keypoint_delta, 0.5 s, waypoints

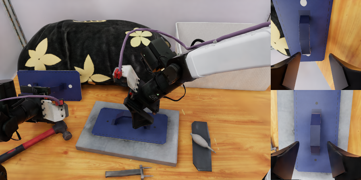R -5 474 411, -67 74 6, 14 5 99, 65. L -340 483 507, 20 44 88, 0 90 -45, 66. Camera 549, -1 67 75, 100 2 0

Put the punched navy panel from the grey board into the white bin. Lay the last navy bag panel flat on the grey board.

R482506505495499501497493511 L506494526502482516498486500
